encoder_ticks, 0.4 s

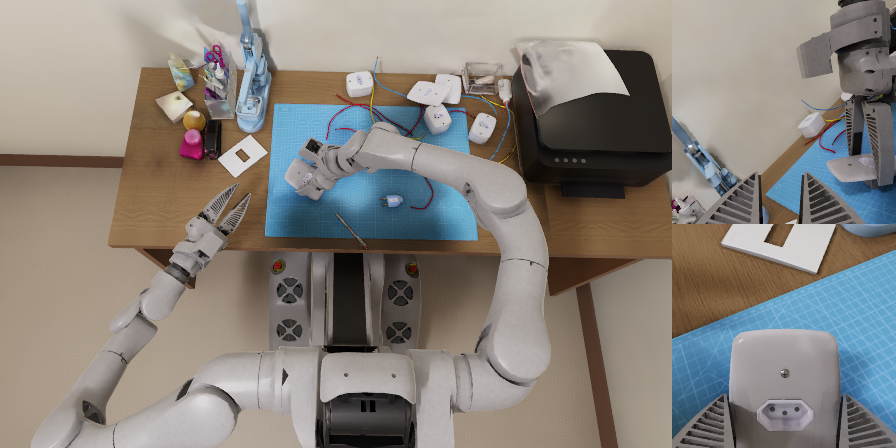R joints -1 -17 -102 -79 84 -47 3, 560 122 37, 20 43 -88, 90 -43 0, 84. L joints 146 62 -21 -110 -15 -33 4, 456 284 169, 87 -49 -10, -45 -68 -58, 31. Camera -15 55 1252, 34 -1 -94, 1 -100 2
2042,1849,884,1148,3003,1519,2084,84,3714,2750,1807,802,1877,1670,2088,31

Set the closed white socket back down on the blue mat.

2041,1849,884,1148,3003,1519,2083,100,3714,2750,1807,802,1876,1670,2088,32
